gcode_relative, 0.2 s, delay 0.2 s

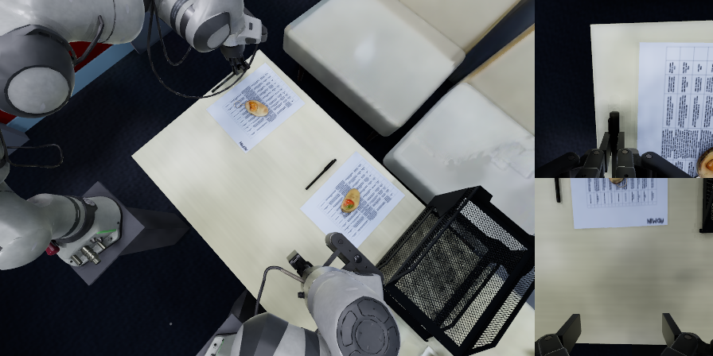R 325 -263 205, 0 0 -100, -7 -100 0, 84. L 673 327 36, 0 1 -100, -11 -99 -1, 11. Camera 340 -113 852, 14 12 -98, 67 -75 0

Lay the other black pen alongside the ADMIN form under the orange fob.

T1 G91 G1 X0.0 Y0.0 Z0.0 A0.0 B0.0 C0.0 S84.2
T2 G91 G1 X0.2 Y-0.9 Z-5.7 A0.0 B0.0 C0.0 S0.5
